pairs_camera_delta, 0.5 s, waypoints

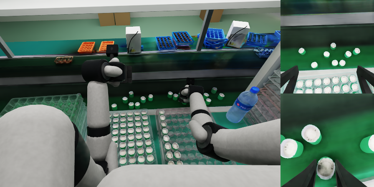R 281 33 855, 14 15 98, 98 13 -16, 28. L -100 -79 608, 2 -8 100, 100 -1 -2, 89. Base. Camera 673, -2 -70 -71

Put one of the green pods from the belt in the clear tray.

R: position x=-20 y=-43 z=-67 rotation rx=+1.7 ry=-6.4 rz=-6.3 grip=-5 | L: position x=-1 y=+0 z=+0 rotation rx=+0.4 ry=+0.0 rz=-0.1 | base forward=-1 left=+0 turn_left=+0.0
